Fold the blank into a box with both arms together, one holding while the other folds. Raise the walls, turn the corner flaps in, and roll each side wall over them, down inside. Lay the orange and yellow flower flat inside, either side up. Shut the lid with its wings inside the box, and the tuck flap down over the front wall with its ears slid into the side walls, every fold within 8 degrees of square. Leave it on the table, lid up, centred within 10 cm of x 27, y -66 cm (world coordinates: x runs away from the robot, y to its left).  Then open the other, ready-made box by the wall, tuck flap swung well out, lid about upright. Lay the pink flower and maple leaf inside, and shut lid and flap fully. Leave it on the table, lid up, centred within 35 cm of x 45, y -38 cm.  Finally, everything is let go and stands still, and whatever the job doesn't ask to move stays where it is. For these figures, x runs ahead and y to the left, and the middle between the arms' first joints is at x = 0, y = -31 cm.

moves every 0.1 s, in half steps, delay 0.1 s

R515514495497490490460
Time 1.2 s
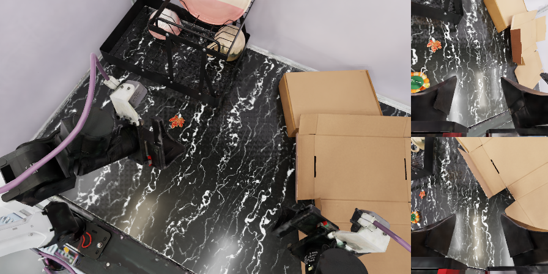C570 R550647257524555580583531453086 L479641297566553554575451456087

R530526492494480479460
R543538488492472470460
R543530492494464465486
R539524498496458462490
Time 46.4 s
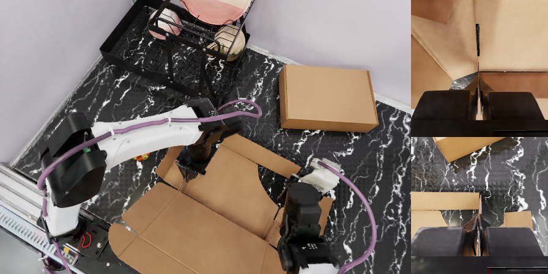C570 R559676282538554575589503454001 L487683285490598485587502450001

R516516483496512497499 L498502496
R514516484496510497499 L499500494
R513516485495508498499 L499500494
R511516486493506499499 L499500494
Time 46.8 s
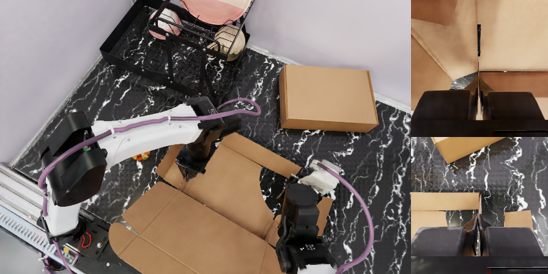C570 R559676282539553575588503452001 L487683285490598484587501451001

R509516487493506499499 L497500495
R509516487493504499499 L497500495
R509516487493504499499 L497500495
R509516487493504499499 L498500496
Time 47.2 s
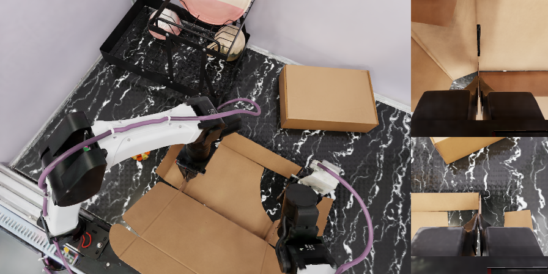C570 R559676282540552575587503451001 L487683285490598484587501451001

R507514487493504499499 L498500496
R507516487493504499499 L496500497
R507516487493504499499 L496500497
R507516487493504499499
R507514487493504499499
R507514487493504499499
R507516487491504500499
R509516487491504500499
R507516487491504500499
R507514487493504499499
R507514487493504499499
R504508494491504500515 L497500499498500501516
R500500500491504500515 L497500499498500501516
R489482483493502499513 L497470499501500502514
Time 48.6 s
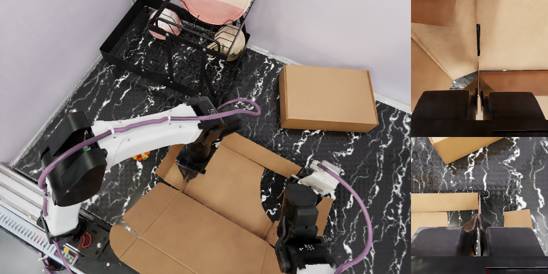C570 R560678280542554573586501450008 L487683284490598482587500451008

R473444478 L505442506
R462408474511496504500 L510414511504502496500
R454390470515496504500 L517394516507500492500
R453414481509486504500 L516414532515516486500
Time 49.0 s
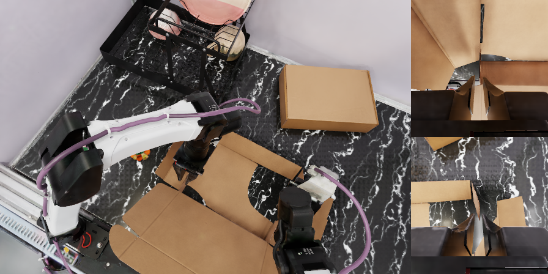C570 R559676274544557569585497448015 L486676283486597480587502451016

R455448495500478504500 L511438544520530481500
R455472509494468505500 L509460558524544477500
R448472521493460508500 L515464571530552471500
R439466530496454509500 L522462585537554466500
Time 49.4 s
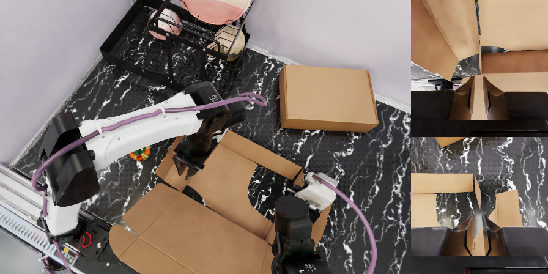C570 R555673270540561569588495453015 L485670286487598482580500440016

R436460537497452508500 L529460595539556462500
R435462535497452508500 L534458599542556459500
R434466533495450507500 L536460598542558459500
R433466531495448507500 L537462600542558459500
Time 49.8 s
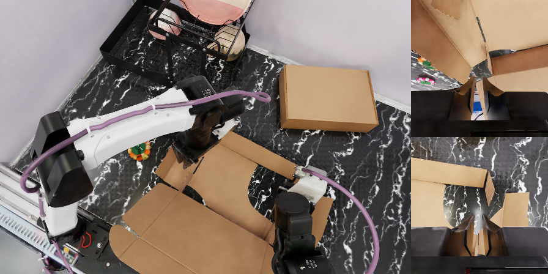C570 R550673271528566570594495467015 L486668294496600493563498422016

R431466532495448507500 L535464597541558462500
R432474529497450508500 L530474592540554464500
R436482529497454508500 L529480590539552467500
R437490527500456509500 L530482588539550467500
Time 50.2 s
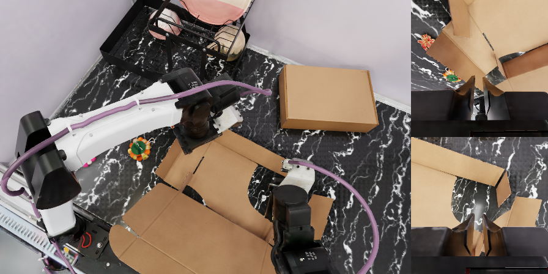C570 R545674272516572568598494483015 L487667302507600502542499409016

R440492528502458508500 L535478588538550465500
R440490532504460509500 L538476586538548465500
R441490534507460510500 L541474587538548463500
R441490538507460510500 L542474584538548463500
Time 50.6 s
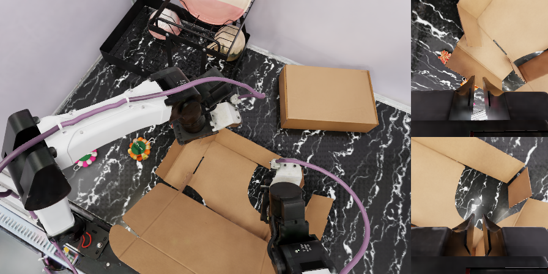C570 R541680271508577564600494494015 L487669309515599507525503403016

R440488541508460512500 L543474581537548462500
R440488541510460511500 L543470581537548462500
R439486544511460513500 L546466582538548461500
R446484545514466511500 L547462577537544462500
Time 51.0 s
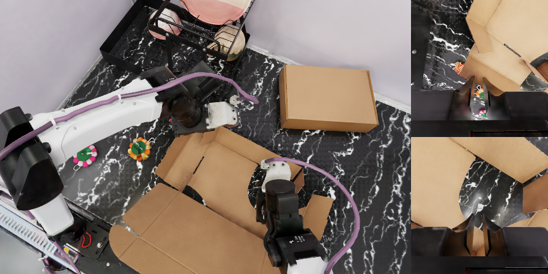C570 R538686271501581559600496505015 L488671316525596510506508401016

R453482544517472512500 L546460569534538465500
R459478543521478510500 L543458559531532469500
R462476539518480509500 L540458549529524472500
R464484531515482508500 L536458545527520473500
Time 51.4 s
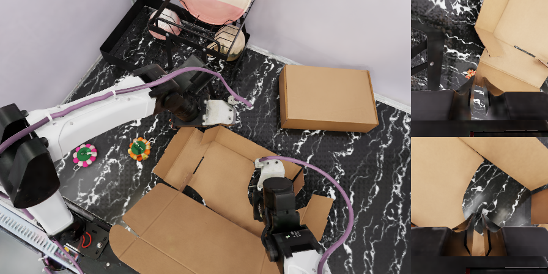C570 R536688273496580560599497510015 L489672322535593510490515402016

R467490523513482509500 L533458544525516474500
R468496521511484508500 L531456545525516474500
R470502515509484509500 L530454547525516474500
R470508513506484508500 L529456546526516476500
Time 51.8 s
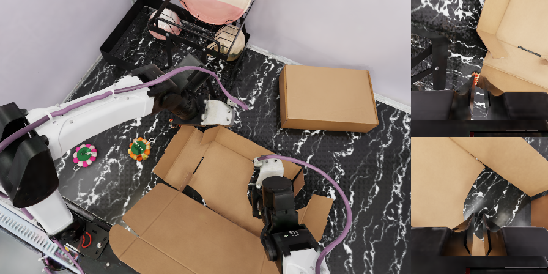C570 R536688275496578563599497511015 L490673323538592510485517403016

R472508507504484507500 L529454541524512477500
R472508503501484506500 L529454535522510478500
R474508497498484505500 L528454533521506479500
R475508495498484505500 L527454531520504481500
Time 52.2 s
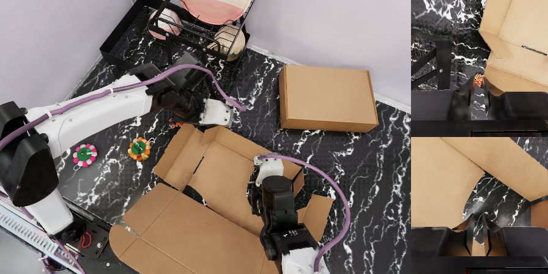C570 R535688277495575565599497511015 L491673325541591510481519404016

R474510493498484505500 L525454532520502481500
R474508493498484505500 L523458529518502482500
R474508493496484506500 L519468524513502487500
R473510491496484504500 L515484517509500491500
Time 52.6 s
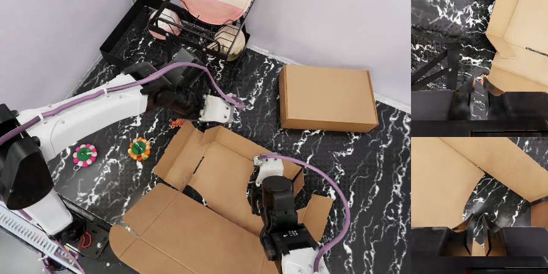C570 R535688278495575566599497511015 L493667328547587516481527406016

R474510493496484504500 L509500509
R474508493496484504500 L504504504
R473508491496484504500 L502508499
R473508491496484504500 L499508498
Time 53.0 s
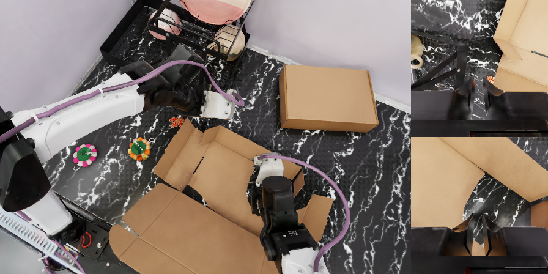C570 R535688278495575566599497511015 L494666329550585518482530407016

R473510491496484504500 L498510496
R473508491496484506500 L498510496
R473510491496484506500 L498508496
R473508491496484504500 L498508496
R473510491496484504500 L498508496
R473510491496484504500 L496508497
R473508491496484504500 L496508497
R473508491496484504500 L497508499
R473508491496484504500 L497508499
R473508491496484506500 L497506499
R473510491496484506500 L497504499
R473510491496484504500
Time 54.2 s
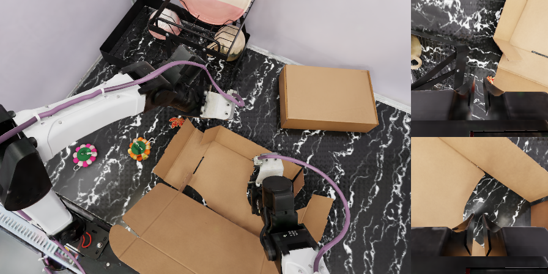C570 R535688278495575566599497511015 L494667329549585517481530406016

R475510490496484504500
R475510490496484504500 L504516480498500501484
R473510491496484504500 L509530464500500500484
R473510491496484504500 L515542450500498500491
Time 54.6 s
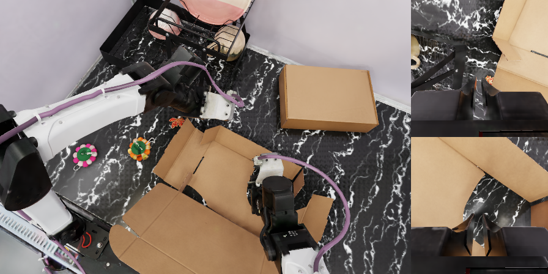C570 R535688278495575566599497511015 L493669328548586516481528406005

R473510491496484504500 L527534446504500496500
R473510491494484505500 L548496454509498491500
R473510491494484505500 L560466459512496487500
R473508491496484504500 L564448471513496485500
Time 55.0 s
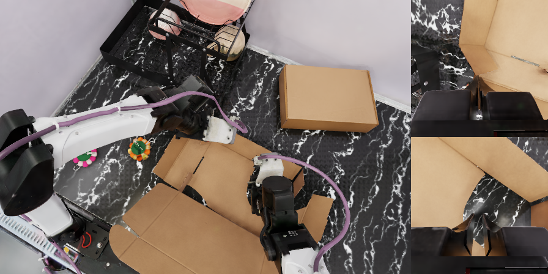C570 R535688278495575566599497511015 L495679316543590512478523405000

R473508491496484504500 L558446478513496485500
R475508490496484504500 L544434525504478487500
R473510491494484505500 L535422565499462489500
R473510491494484505500 L545424581494450492500
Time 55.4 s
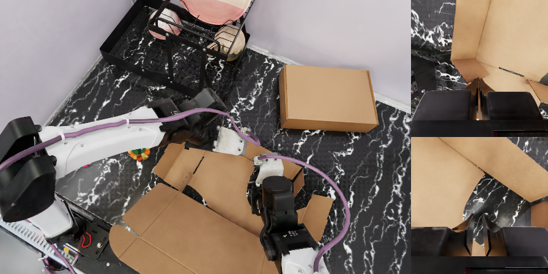C570 R535688278495575566599497511015 L501677312543589513481523405000

R473508491496484504500 L539452574487444497500
R475508490496484504500 L533486548480444505500
R475510490496484504500 L533500530475444508500
R473510491496484504500 L539494530477442507500
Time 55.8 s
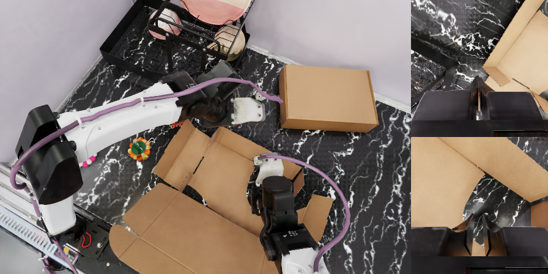C570 R535688278495575566599497511015 L509671323541589519505519402000

R473508491496484504500 L544488530479440506500
R475508490496484504500 L538494519480442505500
R473508491496484504500 L530506507480446505500
R473510491494484505500 L518524491481450507500
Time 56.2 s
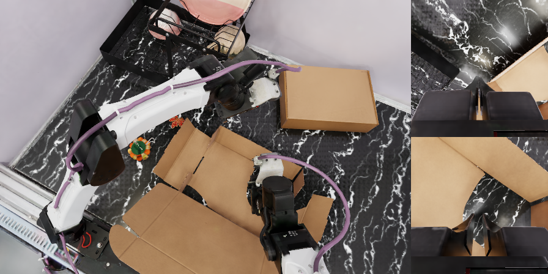C570 R535688278495575566599497511015 L517673329533592519533507406000

R473508491496484504500 L518532482483454506500
R473510491496484504500 L522534478485458505500
R475510490496484504500 L529532477487460502500
R473510491494484505500 L512506465493470499500
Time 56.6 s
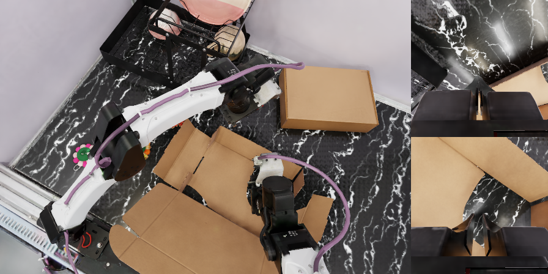C570 R535688278495575566599497511015 L519681326525595516549501413000

R473508491494484505500 L489484452497480499500
R473510491496484504500 L485470461501488497500
R475510490496484504500 L488446463507494492500
R476508492496486504500 L502434468511498486500
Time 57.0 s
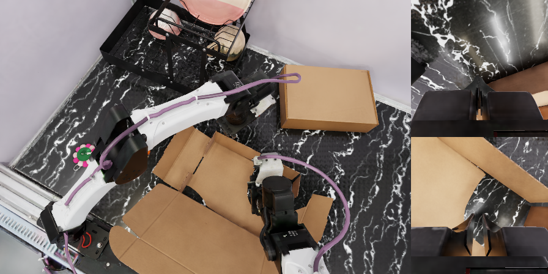C570 R535688278495575566599497511015 L516687319518598512558500419000

R475510490494486505500 L497438468511498486500
R477508489494486505500 L510418488511500486500
R478510491494488505500 L518400504507500487500
R478508491494488505500 L520414508506500490500
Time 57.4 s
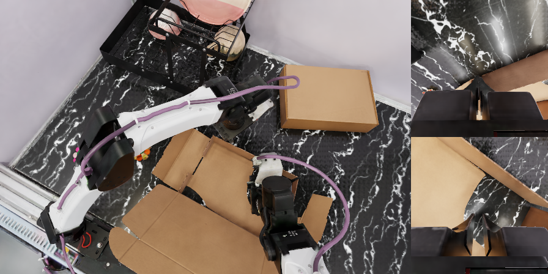C570 R535688278494575566599497512015 L514682315519597515559501419000

R478508491494488505500 L518430509504500491500
R478510491494488505500 L503468501
R478510491494488505500 L496484497
R478508491494488505500 L503482501
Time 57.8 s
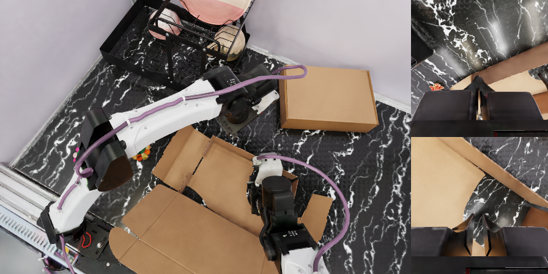C570 R535688278494575566599497512015 L516675316522596517559501419000

R478508491494488505500 L508482503
R479508490494488505500 L511484504504500494500
R478508491494488505500 L508490503
R478508491494488505500 L505494502
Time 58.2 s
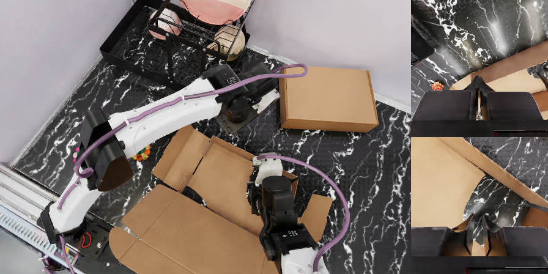C570 R535688278494575566599497512015 L516673316522596517559501419000

R478508491494488505500 L505494502
R478508491494488505500 L505494502
R478510491494488505500 L505494502
R479510490494488505500 L504494503
R478508491494488505500 L503494501
R478508491494488505500 L500494500
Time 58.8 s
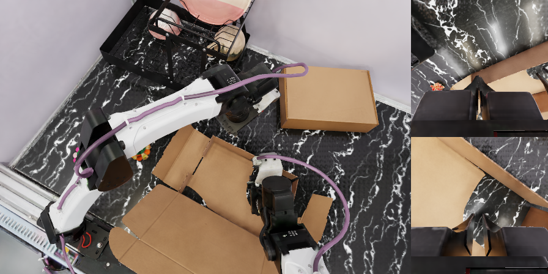C570 R535688278494575566599497512015 L517673317523596517559500419000

R478510491494488505500 L499496498
R478508491494488505500 L499496498
R478508491494488505500 L497496499
R478508491494488505500 L496496497
R478508491494488505500 L496496497
R478508491494488505500 L496496497
R478508491494488505500 L497496499
R478508491494488505500 L499494498
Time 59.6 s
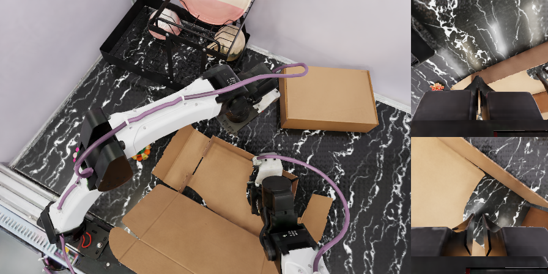C570 R535688278494575566599497512015 L517673317523596517559500419000

R478508491494488505500 L500496500
R478510491494488505500
R478510491494488505500
R478510491494488505500
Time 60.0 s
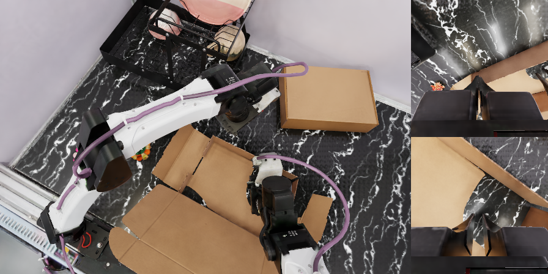C570 R535688278494575566599497512015 L517673317524596518559500419000

R478508491494488505500
R478510491494488505500 L494498492496484504500
R478508491494488505500 L489494483493468508500
R478508491494488505500 L484490477487454511500
R478508491494488505500 L485488474488446513500
R478508491494488505500 L481494476487442515500
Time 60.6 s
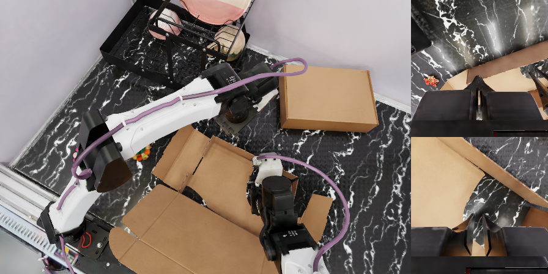C570 R535688278494575566599497512015 L517668314521596517571497429000

R478508491494488505500 L474510475486440521500
R479510490494488505500 L462534459485448523500
R478508491494488505500 L453548445487458522500
R478510491494488505500 L459570453492474520500
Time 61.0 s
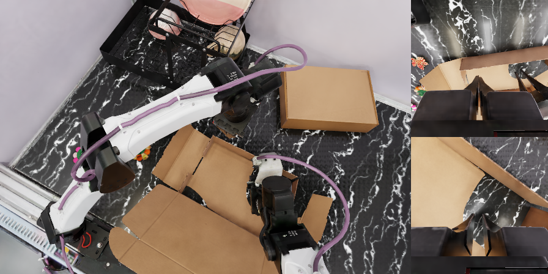C570 R535688278494575566599497512015 L513669308511598514586497449000

R478508491494488505500 L477560476498484510500
R478508491494488505500 L506542508507490496500
R478508491494488505500 L513530521509494496500
R478508491494488505500 L514518529508496498500
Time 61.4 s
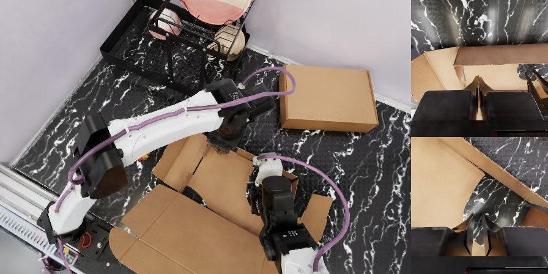C570 R535688278494575566599497512015 L510677303506599511588500453000

R478510491494488505500 L512508532506496499500
R478510491494488505500 L509506536505496502500
R478508491494488505500 L509510531505498502500
R478508491494488505500 L503520532504498507500
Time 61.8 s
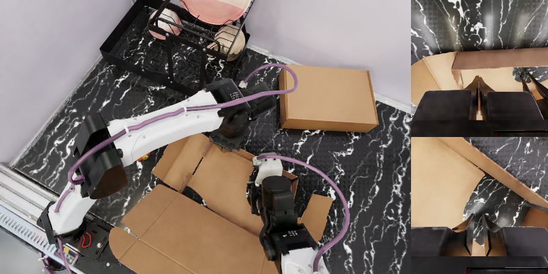C570 R535688278494575566599497512015 L513675305510599513588497453000

R478508491494488505500 L497530530501498511500
R478510491494488505500 L499530534501498511500
R478508491494488505500 L496530533501498511500
R478508491494488505500 L490528530499498512500
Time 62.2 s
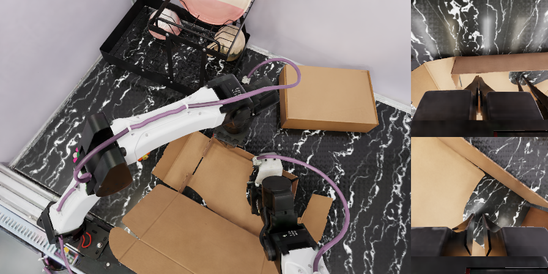C570 R535688278494575566599497512015 L515675307512598514589496454000

R478510491494488505500 L487528524500500513500
R478510491494488505500 L487528518500500513500
R478508491494488505500 L485530514500502513500
R477508489494488505500 L485530514499502512500
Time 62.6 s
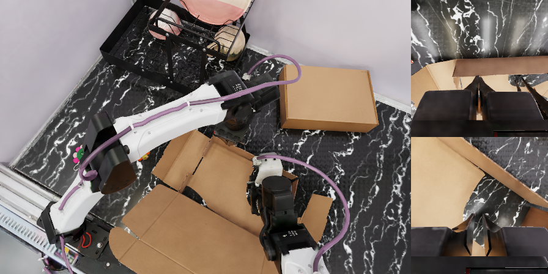C570 R535688278494575566599497512015 L516675309512598514589496455000

R478508491494488505500 L487530513499502512500
R478508491494488505500 L488526513501502511500
R478508491494488505500 L489520510500500509500
R478510491494488505500 L489520510502500508500
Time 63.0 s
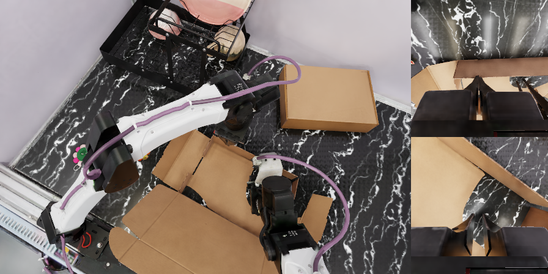C570 R535688278494575566599497512015 L515676309510599514589497454000

R478508491494488505500 L488518508502500508500
R477510489494488505500 L488518508501500506500
R478508491494488505500 L488518508501500506500
R478508491494488505500 L487498504501500506500
R479508490494488505500 L485478501501500506500
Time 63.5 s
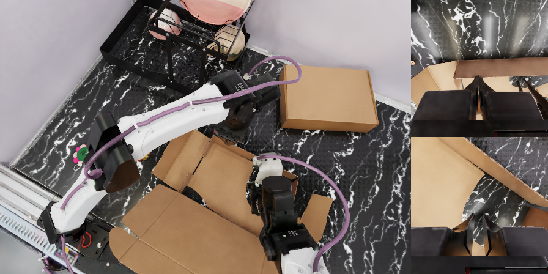C570 R535688278494575566599497512015 L515676309510599514589498454000

R478508491494488505500 L476478483501500506500
R479510490494488505500 L470480462
R478510491494488505500 L477482458
R478508491494488505500 L487494464
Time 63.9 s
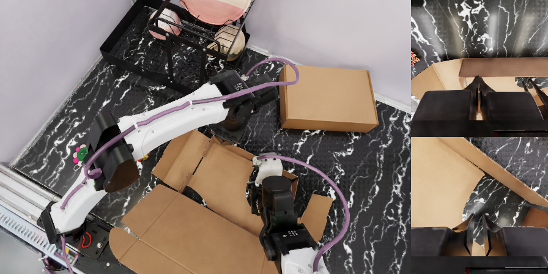C570 R535688278494575566599497512015 L509679307501599512589505454000

R478508491494488505500 L513490480504498487500
R478510491494488505500 L520496486505498484500
R478508491494488505500 L521486487505498484500
R478508491494488505500 L525474492505498484500
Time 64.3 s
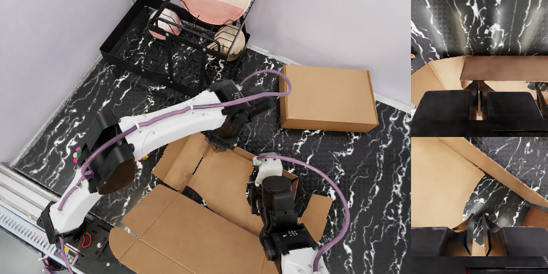C570 R535688278494575566599497512015 L507684306499599511588506453000

R478508491494488505500 L527462496505498484500
R478508491494488505500 L528462497505498484500
R478508491494488505500 L529462499505498484500
R478508491494488505500 L531462504505498484500
R478508491494488505500 L534462510505498484500
